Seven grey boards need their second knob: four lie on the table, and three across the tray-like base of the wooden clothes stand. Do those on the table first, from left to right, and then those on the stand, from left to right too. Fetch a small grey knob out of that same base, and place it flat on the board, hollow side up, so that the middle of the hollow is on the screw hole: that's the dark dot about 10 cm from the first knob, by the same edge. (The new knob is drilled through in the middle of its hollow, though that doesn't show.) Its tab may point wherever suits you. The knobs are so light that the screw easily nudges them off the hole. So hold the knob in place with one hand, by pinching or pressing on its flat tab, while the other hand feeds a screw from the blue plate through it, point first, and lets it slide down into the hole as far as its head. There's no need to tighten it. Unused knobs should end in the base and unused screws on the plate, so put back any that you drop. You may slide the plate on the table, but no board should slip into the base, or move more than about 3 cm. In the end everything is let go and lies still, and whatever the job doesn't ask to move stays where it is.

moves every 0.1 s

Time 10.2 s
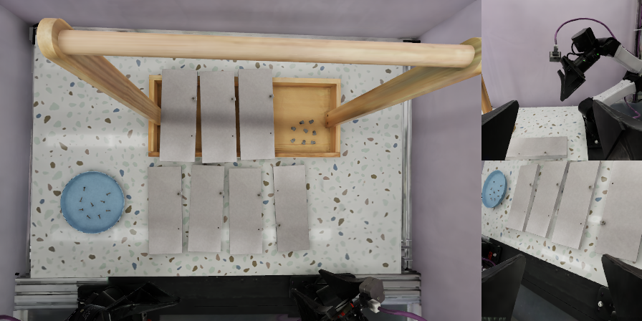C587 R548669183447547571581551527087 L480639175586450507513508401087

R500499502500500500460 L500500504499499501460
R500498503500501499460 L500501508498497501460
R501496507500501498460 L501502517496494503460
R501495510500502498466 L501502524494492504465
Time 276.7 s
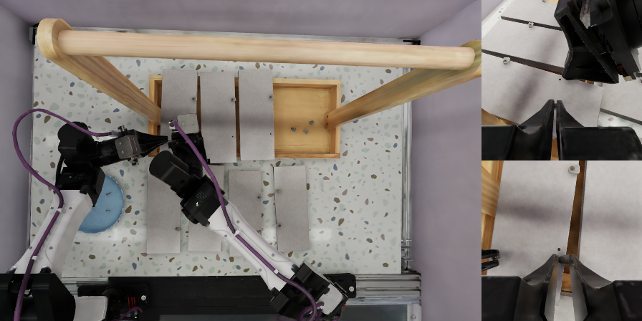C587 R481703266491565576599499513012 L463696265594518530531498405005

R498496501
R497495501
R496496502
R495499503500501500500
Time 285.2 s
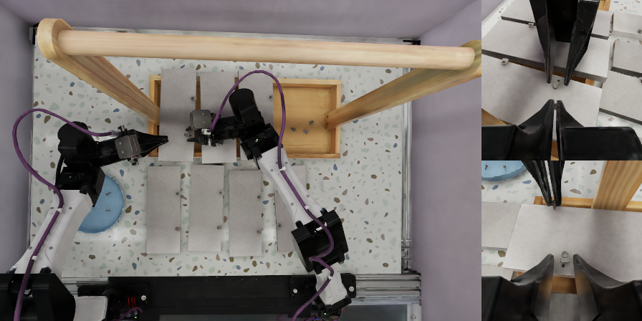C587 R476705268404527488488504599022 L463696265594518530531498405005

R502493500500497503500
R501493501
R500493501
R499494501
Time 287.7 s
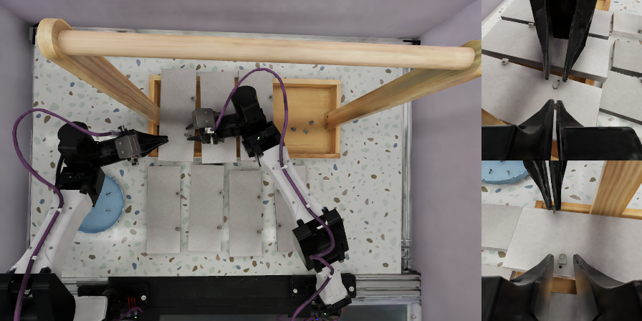C587 R476703269404524486486501599022 L463696265594518530531498405005

R501512498
R501513498498500498500
R501514497497500498500
R501514497497500498500
R502514497497500498500
R502514497497500498500
R501514497497500498500
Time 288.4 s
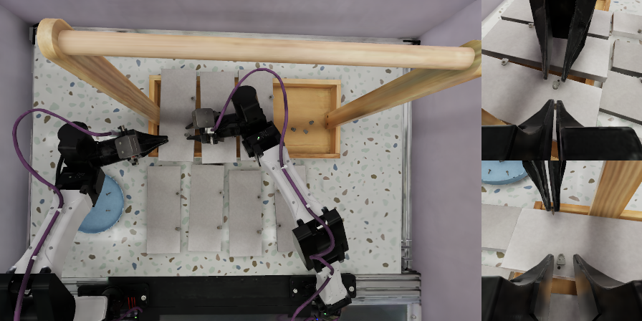C587 R476703270404523486486500599022 L463696265594518530531498405005

R501514497497500498500
R501512497497500498500
R502508498
R501504498
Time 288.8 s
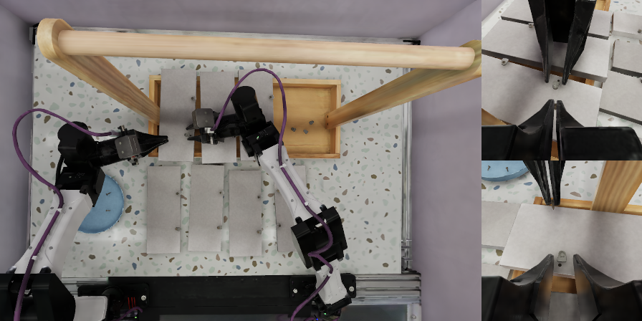C587 R476705269404524486486502599022 L463696265594518530531498405005

R502503498
R501503498
R501503498
R501504498
R501503498
R502503498
R501503498
R501503498
R501503498
R501503498
R501502499
R500501500
R500501500499501499486
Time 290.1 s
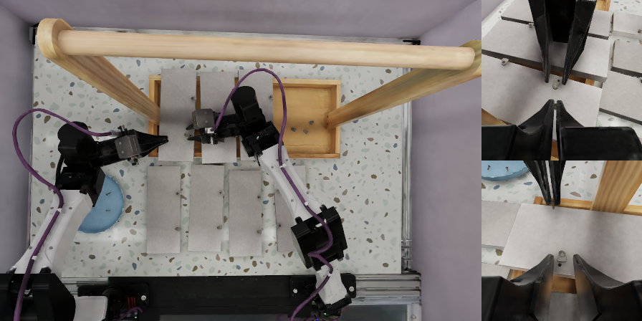C587 R476705269404524486486501599020 L463696265594518530531498405005

R500501500499501499486
R500501500499501499490
hold
hold
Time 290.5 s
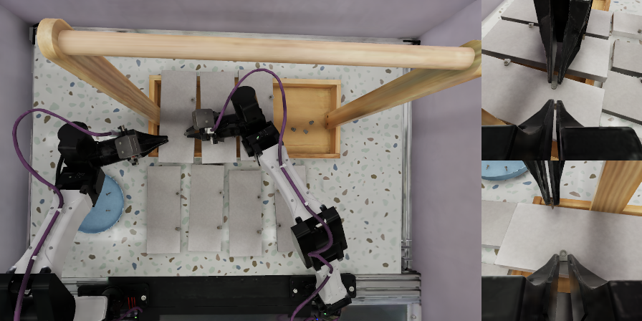C587 R476706270404524486486501599009 L463696265594518530531498405005

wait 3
R500499498
R500497498
R500494498
R500491498
R500489499
R500488500
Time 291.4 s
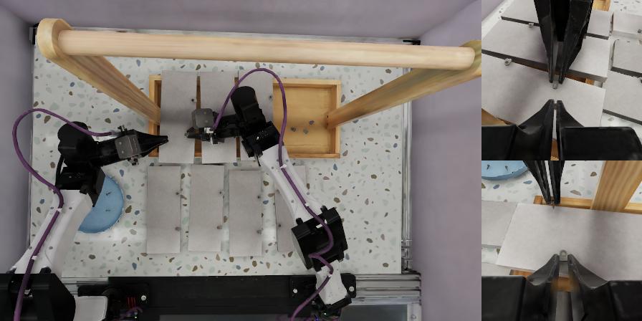C587 R476705269404525487487503599009 L463696265594518530531498405005

R499488501
R499488501
R499488502
R498488502
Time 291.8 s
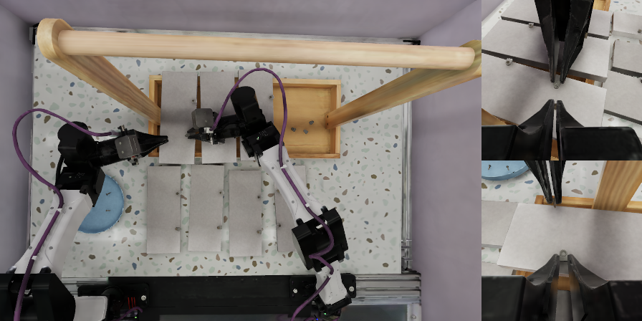C587 R476705269404526486487504599009 L463696265594518530531498405005

R498488502
R498488503
R498488503502499502500
R498488503502499502500
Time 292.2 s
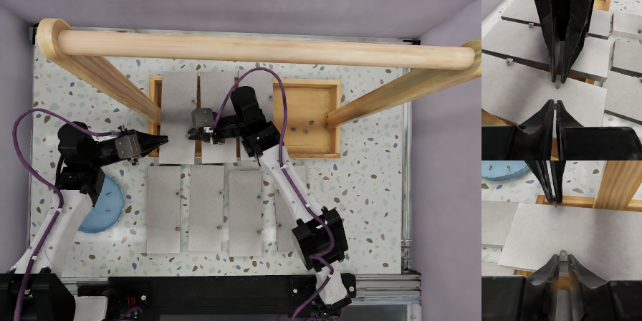C587 R477705268405526486487506599009 L463696265594518530531498405005

R498489503503499502500
R498490504504499503500
R497490504505499503500
R497490504505499503500
R497490504505499503500
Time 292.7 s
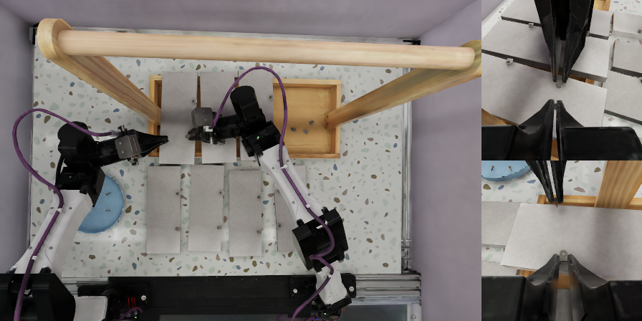C587 R477705268405527486487507599009 L463696265594518530531498405005

R497490504505499503500
R498492503504499503500
R498493502504499503500
R499495501502499502500
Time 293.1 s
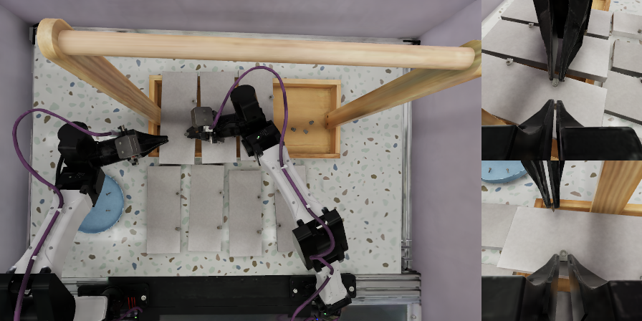C587 R476704269404526487487504599009 L463696265594518530531498405005

R500497499
R500498498
R500499498
R501499498
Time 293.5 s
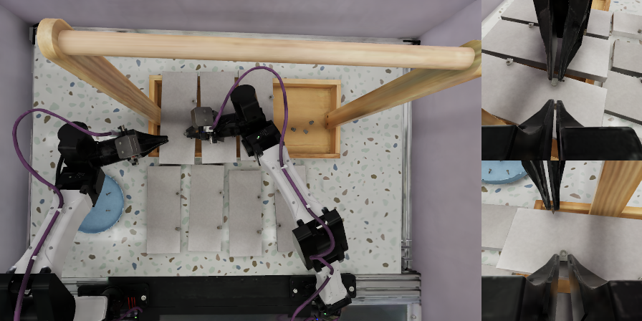C587 R476703269404525486487503599009 L463696265594518530531498405005

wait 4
R502500500 L501500500
R504500499 L502501500
R506500497 L505502500
R508500495 L508503500
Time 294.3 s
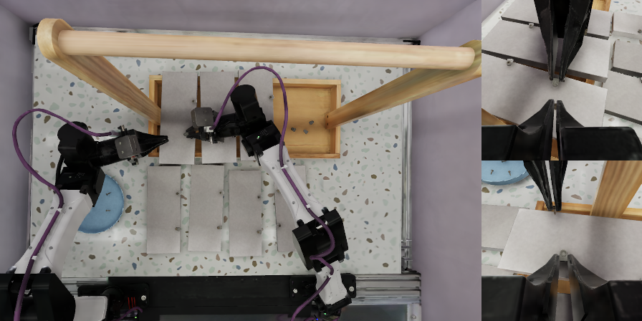C587 R476703269404524486486503599009 L463696265594518530531498405005

R510501493 L512504500
R512502493 L514506499
R512504495 L514509500
R511506498 L513511500
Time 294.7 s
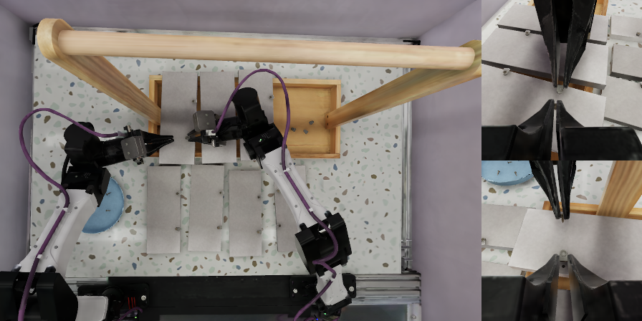C587 R477702266404524485485504599009 L467695265594517528529500404005

R509507500 L512512500497498501496
R508508501 L511512499497498501496
R507507500 L509512499497498501496
R506508501 L508511499497497501496
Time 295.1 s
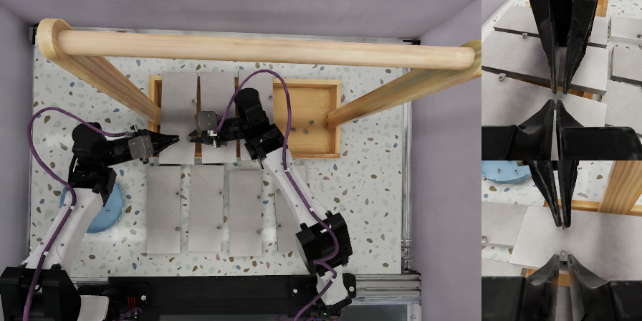C587 R478703266404524485485504599009 L470696265594517528528500404005

R506508501 L508512499497497501496
R506507501 L507512498497497501496
R506508501 L506512498497498501496
R506509501 L504513497496498501496
